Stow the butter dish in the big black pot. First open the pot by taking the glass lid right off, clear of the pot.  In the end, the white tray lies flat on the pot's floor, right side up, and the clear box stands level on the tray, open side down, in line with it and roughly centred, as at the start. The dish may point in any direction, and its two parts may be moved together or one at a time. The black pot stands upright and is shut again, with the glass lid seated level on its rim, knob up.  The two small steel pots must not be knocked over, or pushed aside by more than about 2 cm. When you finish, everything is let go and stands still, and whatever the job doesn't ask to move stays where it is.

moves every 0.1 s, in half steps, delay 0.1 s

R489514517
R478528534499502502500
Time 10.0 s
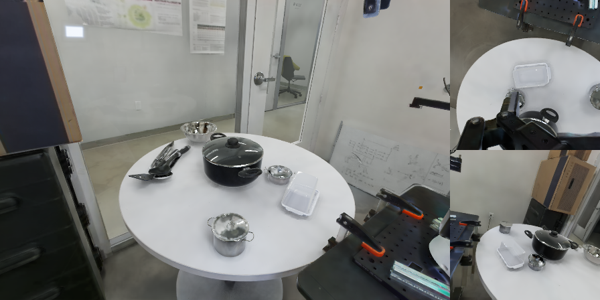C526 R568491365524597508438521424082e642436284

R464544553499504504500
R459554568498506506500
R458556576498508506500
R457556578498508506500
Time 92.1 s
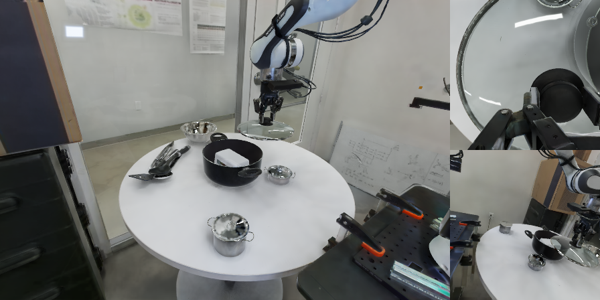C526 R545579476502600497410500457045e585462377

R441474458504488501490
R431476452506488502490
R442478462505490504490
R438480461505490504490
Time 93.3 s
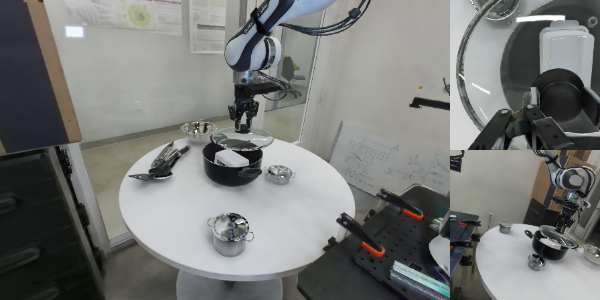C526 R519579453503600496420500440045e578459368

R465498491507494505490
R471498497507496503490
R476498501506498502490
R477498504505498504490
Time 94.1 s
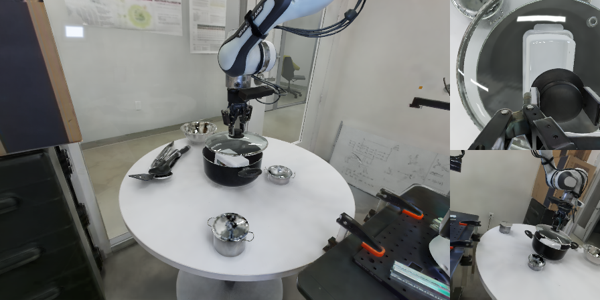C526 R513582447503600496423500436045e576459367

R480500514507500505490
R483496517507500505490
R486496518506500502490
R487494516506500502490
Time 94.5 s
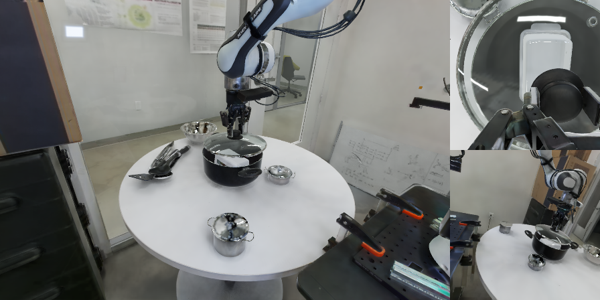C526 R512582447503600496423500436045e575459366

R487494516506500502490
R487494516
R490496513
R494496510
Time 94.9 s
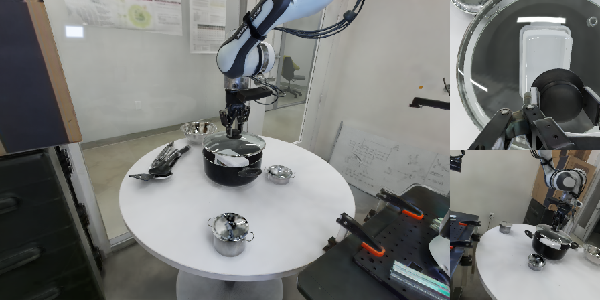C526 R511582447502600498423500436045e575459366

R496498509
R497500507
R499502504
hold
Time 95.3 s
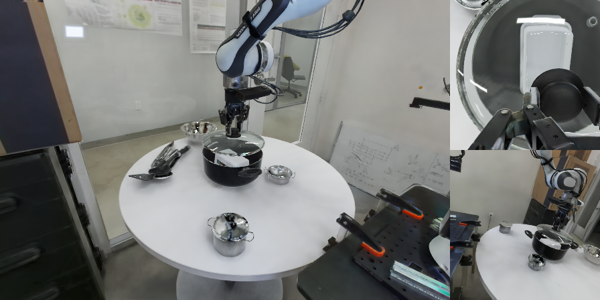C526 R511581449501600499423501436045e575459366

hold
hold
hold
hold
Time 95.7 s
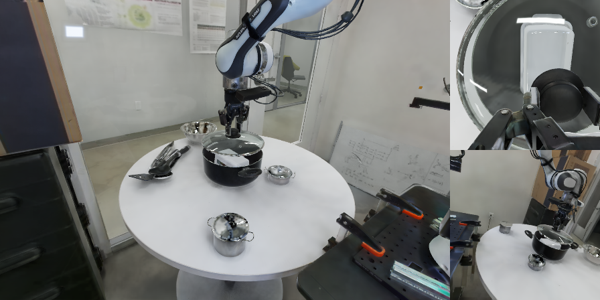C526 R511582449502600499423501436045e574460367

hold
R501508496495500496490
R501518496492500493490
R501528496489500489490
R499534497487500489490
R500536500490500492490
R499534502494500493490
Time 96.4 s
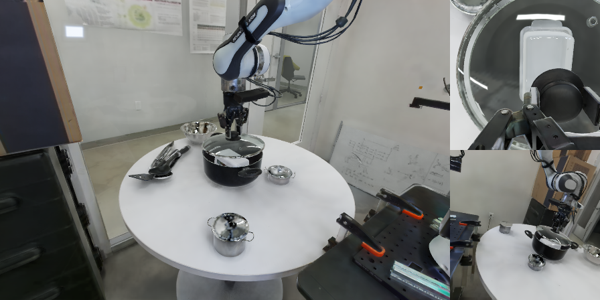C526 R511585448505600495423501436045e573463368

R499530502
R502524501
R502516501
R499508502
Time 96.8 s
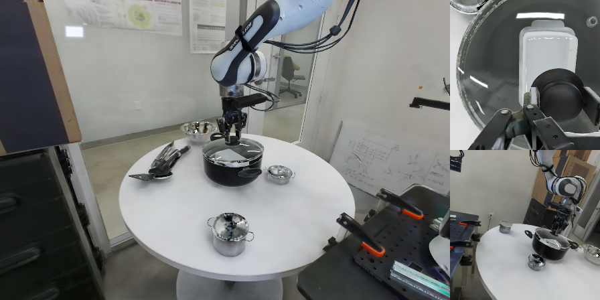C526 R510590448507600494423501436045e571467370

R499506504500500500490
R498506506501500503490
R499510504503500503490
R499512504506500507490
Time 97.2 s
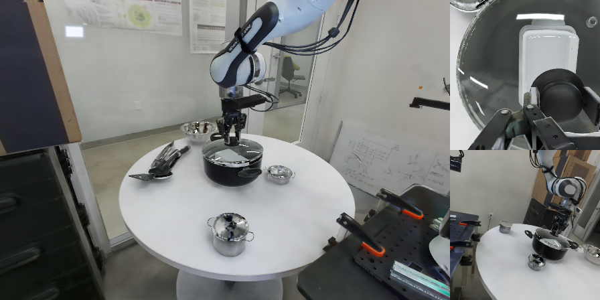C526 R510591449507600494423501436045e571468370

R502516501510500508490
R503518497511500511490
R505514493508500507490
R506508491504500506490
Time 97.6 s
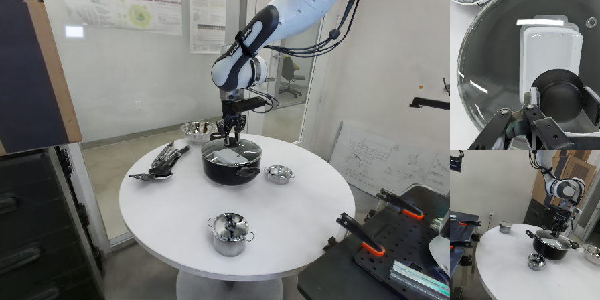C526 R509593450504600497423502436045e571468370

R506500490
R506500490
R506500490
R506500490
R506500490
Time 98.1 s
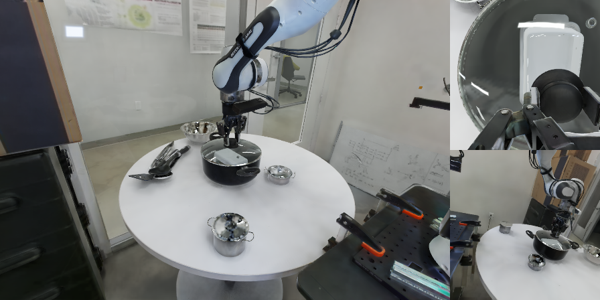C526 R509593450503600499423502436045e571468370

R506500490
R506500490
R504500489
R503500493
